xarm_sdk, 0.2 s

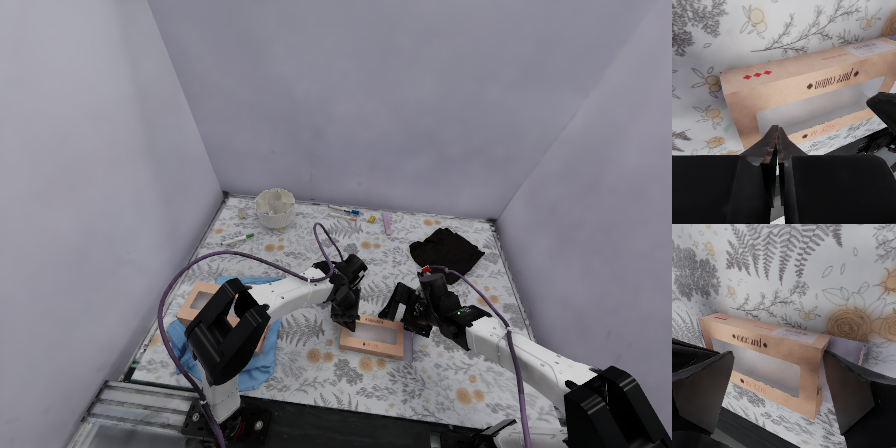R 278 -95 58, 43 42 -80, -7 -86 -50, 85. L 248 20 48, 6 -37 -93, -9 -93 36, 0. Camera -42 64 805, 66 4 -75, 10 -99 3
right.set_servo_cartesian([277.7, -95.4, 58.2, -147.9, -20.1, -17.0])
right.set_gripper_position(777)
left.set_servo_cartesian([248.2, 20.3, 47.6, 158.7, -5.4, -3.7])
left.set_gripper_position(0)

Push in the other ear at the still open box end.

right.set_servo_cartesian([268.0, -88.1, 52.7, -147.8, -18.8, -15.8])
right.set_gripper_position(769)
left.set_servo_cartesian([247.8, 29.6, 35.8, 161.7, -4.6, -3.5])
